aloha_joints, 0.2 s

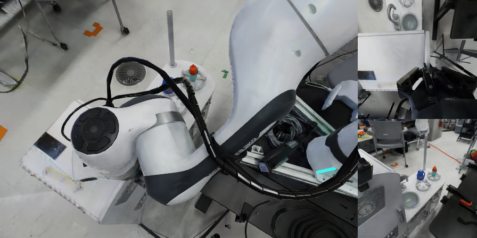R joints 10 28 33 -112 -22 135 -36, 470 409 414, 3 1 -100, -100 -3 -3, 11. Camera 296 435 1062, 22 -33 -92, -83 -56 0
[0.182, 0.480, 0.570, -1.955, -0.391, 2.359, -0.623, 0.12]

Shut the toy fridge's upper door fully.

[0.172, 0.517, 0.579, -1.899, -0.375, 2.300, -0.686, 0.00]
